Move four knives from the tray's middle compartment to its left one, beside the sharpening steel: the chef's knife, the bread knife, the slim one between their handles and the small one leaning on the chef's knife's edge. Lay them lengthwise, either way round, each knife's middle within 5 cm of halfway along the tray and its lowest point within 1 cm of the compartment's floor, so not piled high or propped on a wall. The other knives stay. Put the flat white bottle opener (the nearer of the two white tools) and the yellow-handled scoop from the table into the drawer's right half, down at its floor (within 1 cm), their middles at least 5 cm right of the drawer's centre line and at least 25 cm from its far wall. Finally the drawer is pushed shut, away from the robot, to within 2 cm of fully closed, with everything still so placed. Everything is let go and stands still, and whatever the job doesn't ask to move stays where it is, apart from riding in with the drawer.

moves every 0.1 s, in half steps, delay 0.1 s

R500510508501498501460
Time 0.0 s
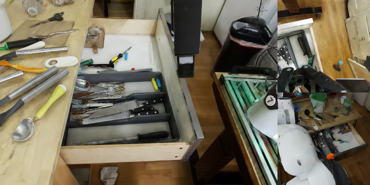C549 R525547305521596480482484403087e628466336

R499520517501496504460
R499548542503488509460
R496572566504480513460
R498604598506472519463
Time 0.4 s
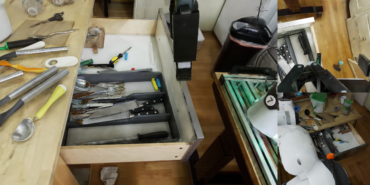C549 R524552308520596482486484402058e628466337

R500624617508468523472
R504636627508464526481
R508640632508462526490
R510638631508462526500
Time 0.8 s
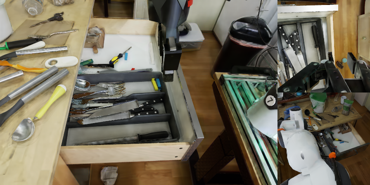C549 R523575328511599488506487401030e627466338

R508638629509460527500
R504642625509460527500
R502646622509460524500
R501654612511460523500
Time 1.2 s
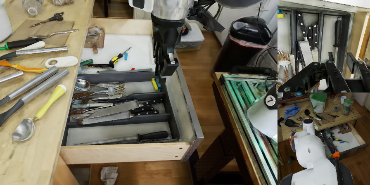C549 R524593344500600492524493403030e623467340

R498658606509462522500
R496660589508472514500
R493660578504484507500
R490652559503492503500
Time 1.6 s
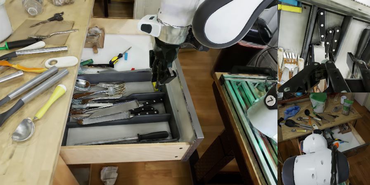C549 R525618359492600495538498408030e606470343

R486648546
R482618531
R481590518
R480554511
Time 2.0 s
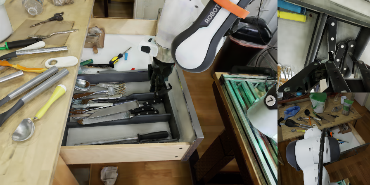C549 R526634362493600495539498408030e591475344

R480526508
R480508508
R483500508
R486500508
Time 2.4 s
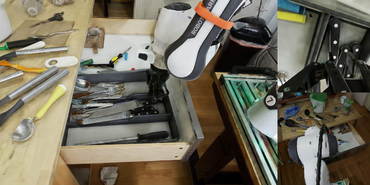C549 R525637362493600495540499408030e586478345

R490500507
R491502505
R494504505
R497504503
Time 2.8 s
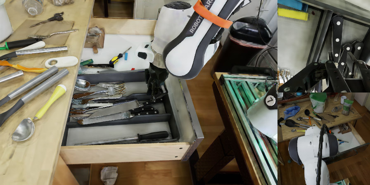C549 R523637363492600495540499408030e586478345

R499504501
hold
hold
hold
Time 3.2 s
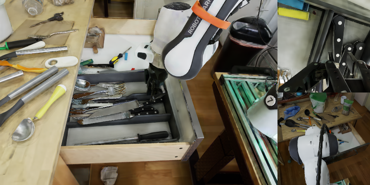C549 R523638363492600496540499408030e585478346

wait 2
R506506500
R508516500
R511526500
R513534502
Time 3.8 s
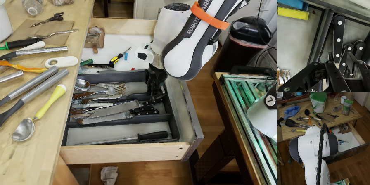C549 R523639363491599495540499408030e584479346

R510534502
R507534502
R501528501
R499526501
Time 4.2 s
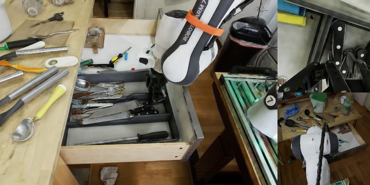C549 R525644363492600496540499408030e580482348

R497518503
R497510503
R497504500
R497500500
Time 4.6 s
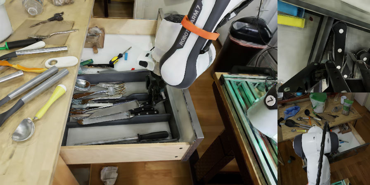C549 R525646364492600496540499408030e579483349

hold
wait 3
R500500500500500500470
R500500500500500500470
R500500500500500500472
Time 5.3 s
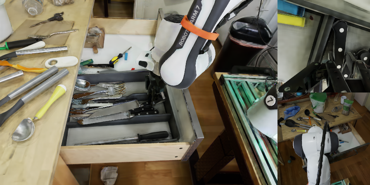C549 R525646364492600496540499408019e579483349

R500500500500500500482
R501500499500500500483
R500500500500500500483
R500500500500500500483
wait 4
R500488500
R500474500
R501448499501502499490
R500420497504504499490
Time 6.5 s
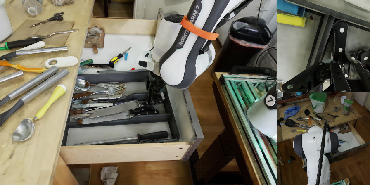C549 R525645364491600496540500408018e580482348

R489408459507508496490
R479404421511514495490
R473426377513518493490
R471452352514520492490
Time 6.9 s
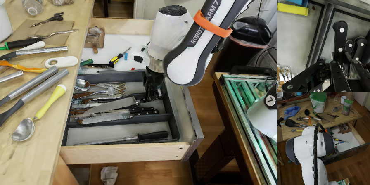C549 R519635357493600502537505407018e584479338

R476486361514520492490
R477512385513520493490
R482536440510516493490
R488558484509512495490
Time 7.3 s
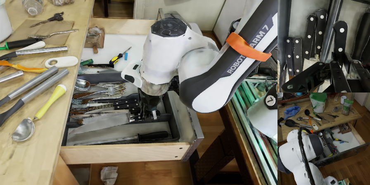C549 R515636334496600507531508405018e584480326

R492558515507510493490
R494552520506508497490
R491542514503508500490
R491534505501506501490
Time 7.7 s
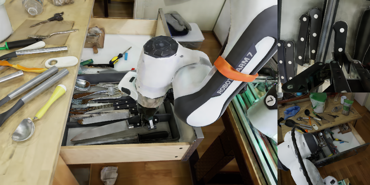C549 R516643337498600510530510405018e579484323

R493528501
R492524500
R493514501
R493506501
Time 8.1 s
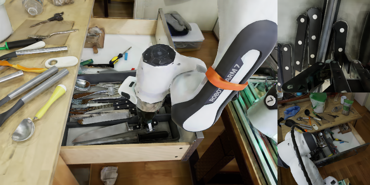C549 R515647337498599510529510405018e576487323

R493502501
R493502501
R493502501
R493502501
R493502501
R493502501
R493502501500504500514
R496502501500504500509
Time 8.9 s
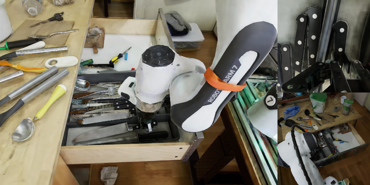C549 R515647337498600510529510405018e575487323

R497502500500504500509
hold
hold
hold
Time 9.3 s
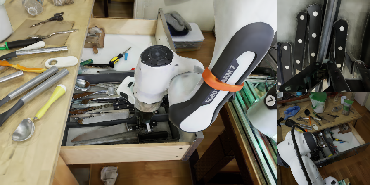C549 R514648337497599510528510405026e575487323

hold
hold
hold
hold
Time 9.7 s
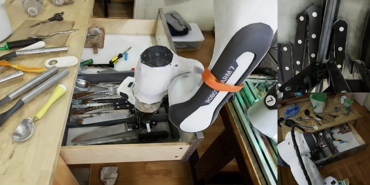C549 R514648337498599510527510404026e575487323

hold
R501484499
R503472497
R502442496
R503412494496500501500
R495402527490504504500
R489402562484506507500
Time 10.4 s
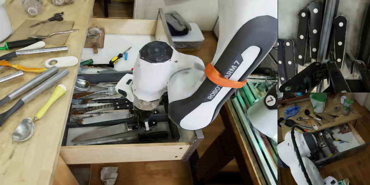C549 R511640337495600508525509403026e578484327

R487442597483508508500
R485484613480506508500
R493512586484502507500
R491528555489500505500
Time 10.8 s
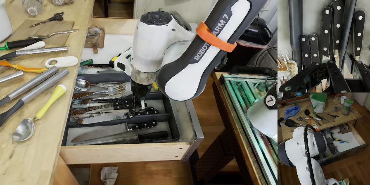C549 R509636352492600500518502402026e581481335

R489524521496496504500
R489518500497494503500
R490510493500492503500
R490504495500494503500
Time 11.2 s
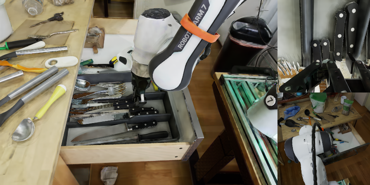C549 R508639354491600497518499402026e579482340

R493502501501494501500
R494500505
R496502504
R497502506
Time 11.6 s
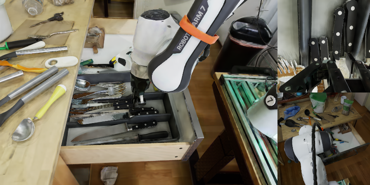C549 R508638354491600497519499402026e578483340

R498502504
hold
hold
hold
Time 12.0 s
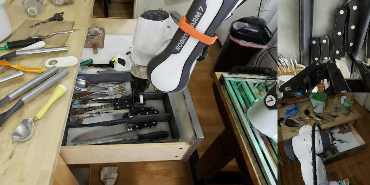C549 R507639354491600498520499402026e578483340

hold
hold
hold
hold
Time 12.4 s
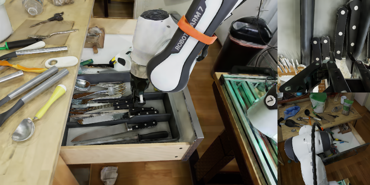C549 R507639354490600498520500402026e578483340

hold
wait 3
R501506501
R501514501
R501524504
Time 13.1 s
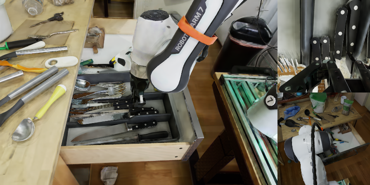C549 R508639354491600498520500402026e577483339

R498532504
R497534503
R496532501
R494528500
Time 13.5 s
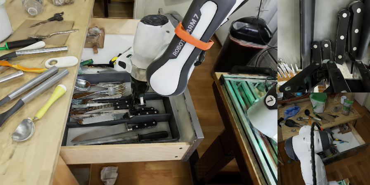C549 R508644355491600499520501402026e575486340

R493524498
R494516497
R493510496
R494504497
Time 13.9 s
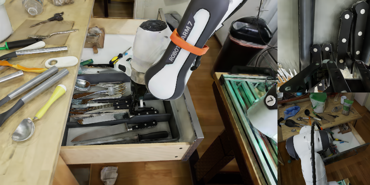C549 R508646355491600499520501402026e573487340

R494502497
R494500497
R494500497
R496502498
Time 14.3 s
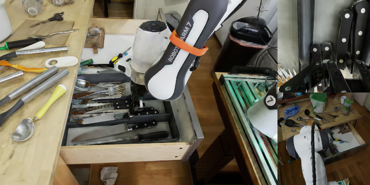C549 R508646355491600498520500402026e572488341

hold
hold
hold
hold
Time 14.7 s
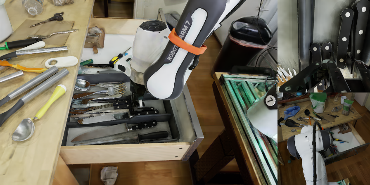C549 R507646355491600498520500402026e572488342

hold
hold
hold
hold
R501500499500500500474
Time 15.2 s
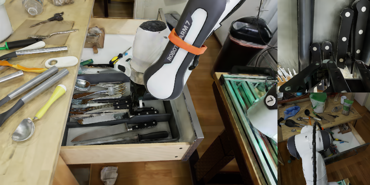C549 R507646355490600498520500402025e572488342

R501500499500500500474
R501500499500500500476
R501500499500500500485
R501500499500500500485
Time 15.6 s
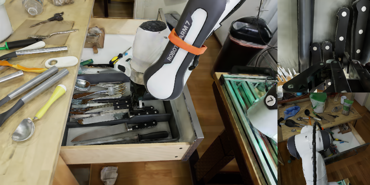C549 R507646355490600498520500402015e572488342

R501500499500500500485
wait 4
R501488499
R501474499
R501448499497500500490
R500422497494498497490
R487408463489496494490
